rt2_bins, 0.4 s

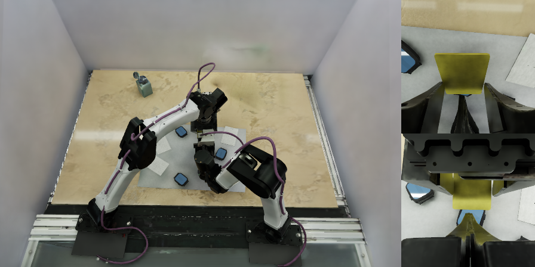R 341 -30 49, 97 13 -20, 13 -99 -1, 0. L 386 -30 64, 37 1 -93, 6 -100 2, 53. Camera -156 -34 966, 50 1 -86, 6 -100 2

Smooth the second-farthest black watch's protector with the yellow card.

0 129 129 126 128 128 128 255 128 128 126 128 128 129 218
